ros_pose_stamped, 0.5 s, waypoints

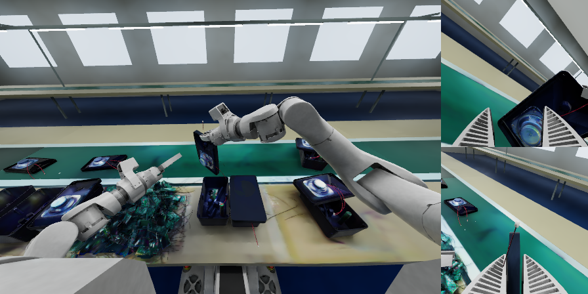R 427 112 348, 65 60 -47, 73 -66 16, 20. L 375 257 251, 90 -42 -13, -23 -70 67, 72. Base. Camera -116 28 654, 83 2 -56, 1 -100 -2
right_pose: {position: {x: 0.4274, y: 0.1118, z: 0.3485}, orientation: {x: -0.767, y: -0.384, z: -0.494, w: 0.144}}
right_gripper: {position: 0.0203}
left_pose: {position: {x: 0.3753, y: 0.2569, z: 0.2511}, orientation: {x: 0.744, y: 0.118, z: 0.546, w: 0.367}}
left_gripper: {position: 0.0724}
base: {forward: 0.0000, left: 0.0000, turn_left: 0.000}

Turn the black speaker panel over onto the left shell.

right_pose: {position: {x: 0.3619, y: 0.1086, z: 0.3358}, orientation: {x: -0.695, y: -0.505, z: -0.510, w: 0.048}}
right_gripper: {position: 0.0000}
left_pose: {position: {x: 0.3266, y: 0.2832, z: 0.2461}, orientation: {x: 0.777, y: -0.052, z: 0.539, w: 0.323}}
left_gripper: {position: 0.0741}
